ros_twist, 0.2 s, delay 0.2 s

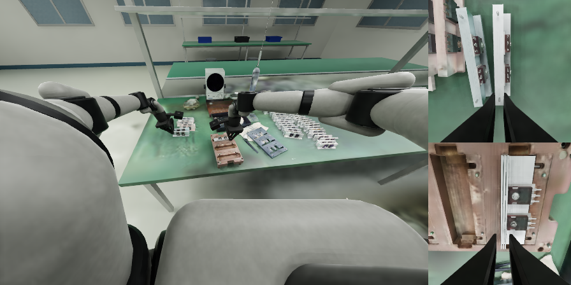R 506 -26 53, -1 5 -100, 98 19 0, 14. L 582 296 27, 0 -27 -96, -100 -1 0, 9. Base. Camera 62 59 475, 70 0 -72, 0 -100 0

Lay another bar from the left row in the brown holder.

right_twist: {linear: {x: 0.000, y: 0.000, z: 0.000}, angular: {x: 0.00, y: 0.00, z: 0.00}}
right_gripper: {position: 0.016}
left_twist: {linear: {x: 0.002, y: -0.009, z: 0.000}, angular: {x: -0.01, y: -0.01, z: -0.02}}
left_gripper: {position: 0.000}
cmd_vel: {linear: {x: 0.000, y: 0.000}, angular: {z: 0.00}}
